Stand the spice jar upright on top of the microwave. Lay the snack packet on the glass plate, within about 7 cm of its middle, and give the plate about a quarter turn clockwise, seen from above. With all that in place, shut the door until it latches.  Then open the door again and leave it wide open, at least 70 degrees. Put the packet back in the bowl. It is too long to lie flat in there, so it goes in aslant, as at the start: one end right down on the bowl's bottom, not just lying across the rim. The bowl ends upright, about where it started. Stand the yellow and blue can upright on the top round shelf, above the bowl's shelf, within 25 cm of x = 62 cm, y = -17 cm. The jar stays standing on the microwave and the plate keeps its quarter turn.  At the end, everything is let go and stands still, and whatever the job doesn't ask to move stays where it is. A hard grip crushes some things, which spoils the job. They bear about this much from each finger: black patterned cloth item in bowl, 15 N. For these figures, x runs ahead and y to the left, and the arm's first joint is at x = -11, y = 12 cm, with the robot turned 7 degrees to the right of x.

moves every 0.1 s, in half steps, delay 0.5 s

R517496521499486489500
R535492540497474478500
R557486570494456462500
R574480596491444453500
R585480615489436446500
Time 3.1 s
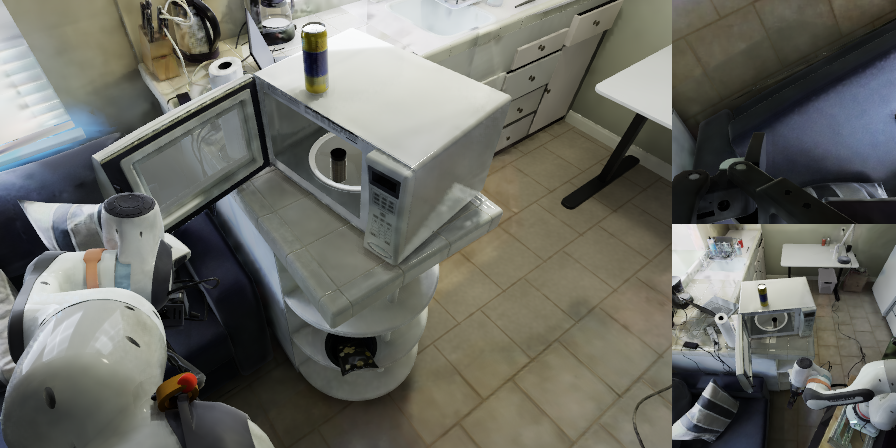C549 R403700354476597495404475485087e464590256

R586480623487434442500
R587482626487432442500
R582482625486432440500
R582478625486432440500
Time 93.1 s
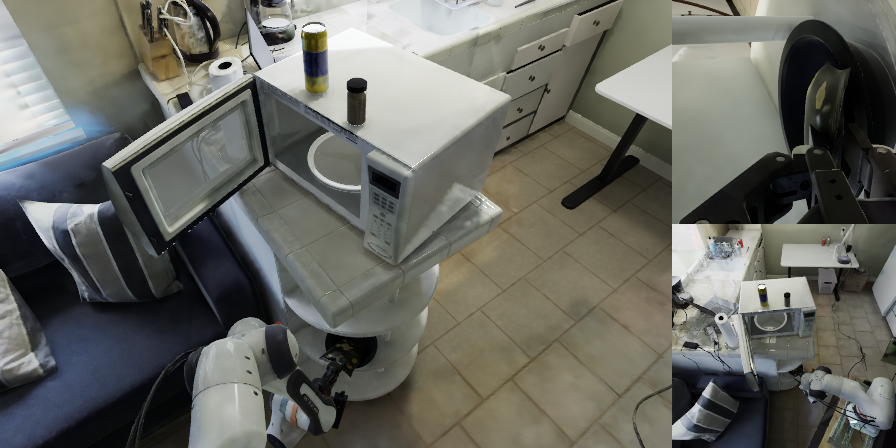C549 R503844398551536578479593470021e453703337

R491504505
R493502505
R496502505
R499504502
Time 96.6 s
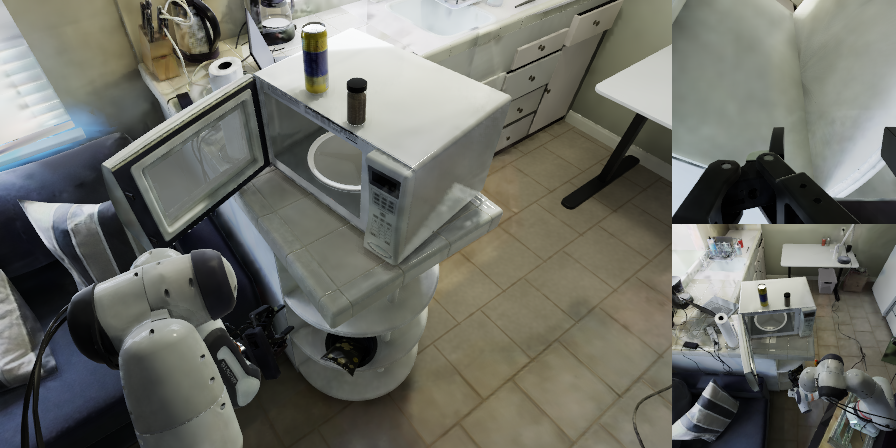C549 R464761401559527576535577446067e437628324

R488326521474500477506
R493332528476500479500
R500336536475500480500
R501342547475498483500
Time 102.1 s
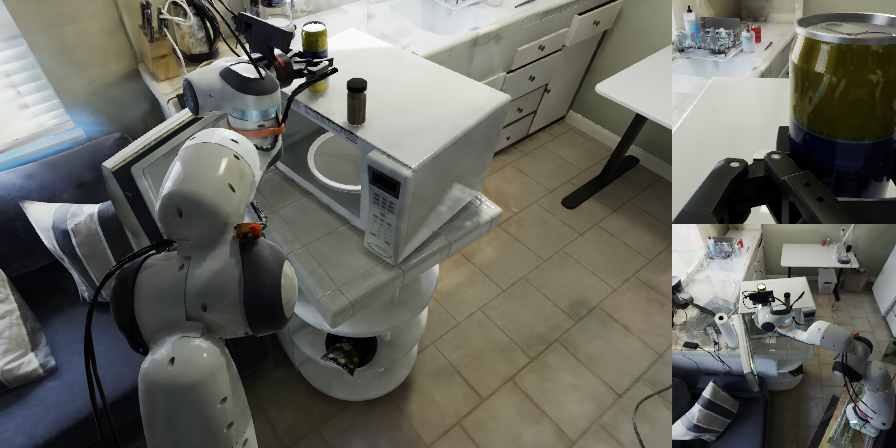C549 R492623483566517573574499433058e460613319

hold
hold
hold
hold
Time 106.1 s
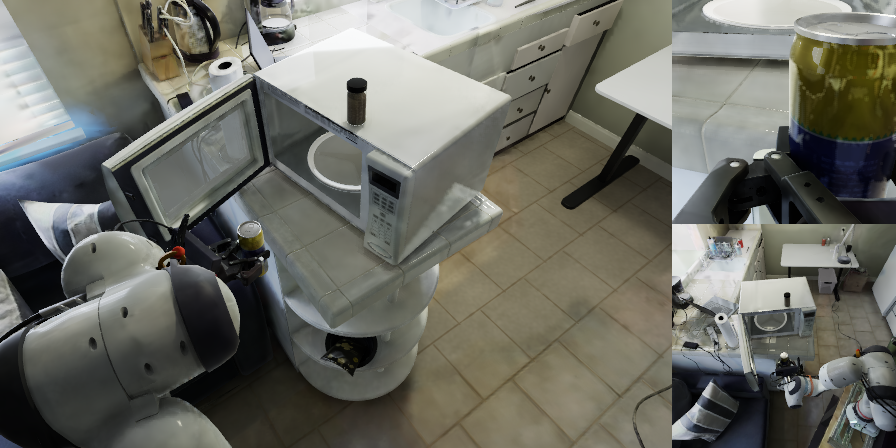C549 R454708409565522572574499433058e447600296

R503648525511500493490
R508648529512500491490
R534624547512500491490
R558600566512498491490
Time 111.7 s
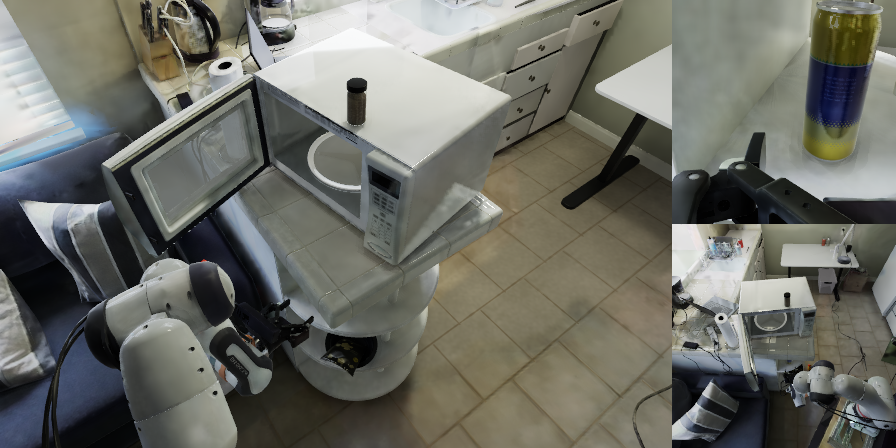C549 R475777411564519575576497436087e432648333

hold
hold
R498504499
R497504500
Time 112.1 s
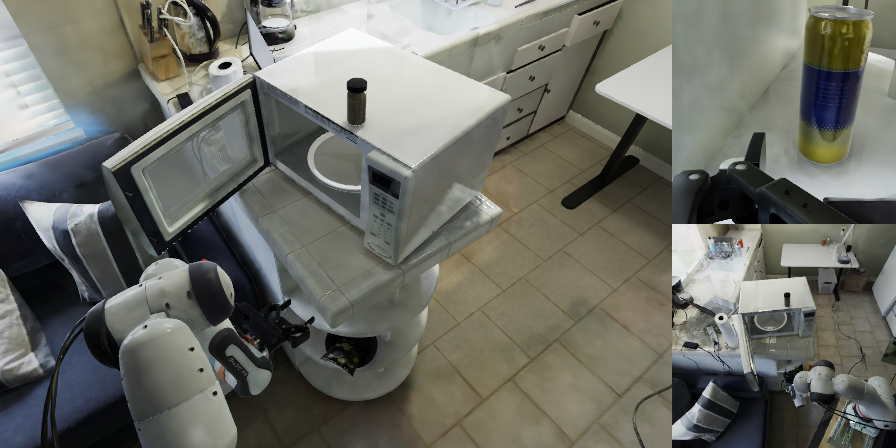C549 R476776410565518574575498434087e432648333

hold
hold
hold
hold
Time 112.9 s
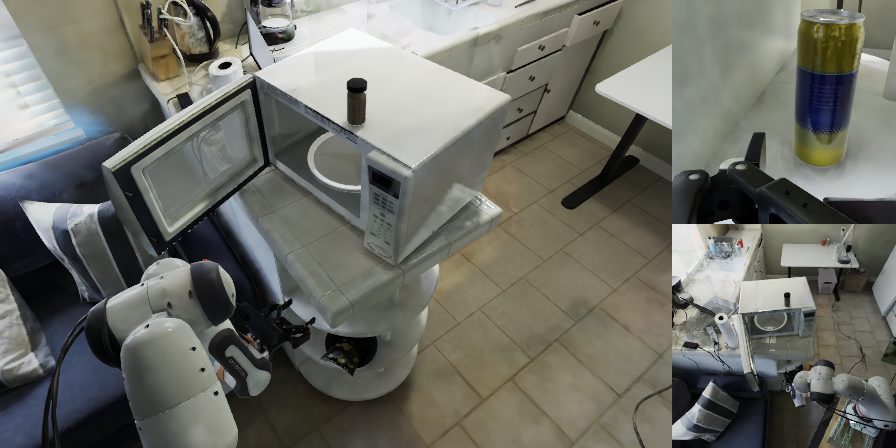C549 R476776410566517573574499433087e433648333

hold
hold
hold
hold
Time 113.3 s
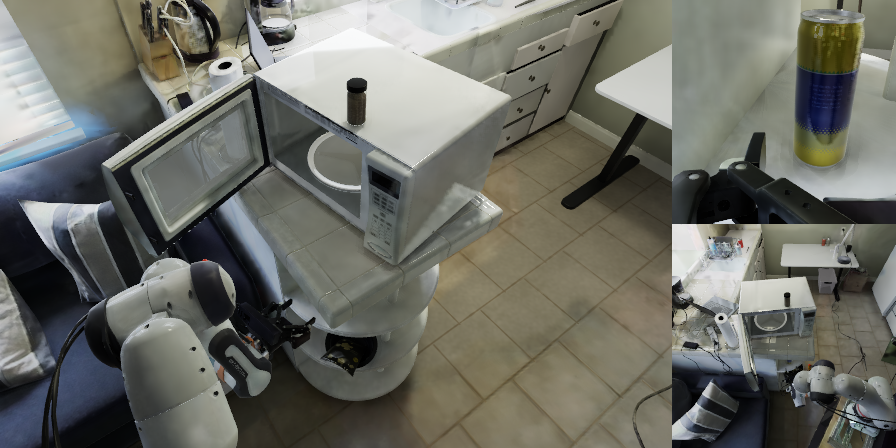C549 R476776410566517573574499433087e433648333

hold
hold
hold
hold
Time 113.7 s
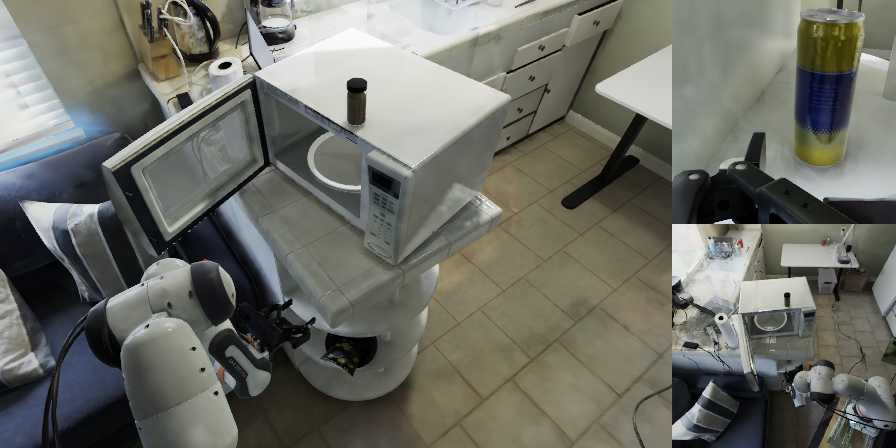C549 R476776410566517573574499433087e433648333

done
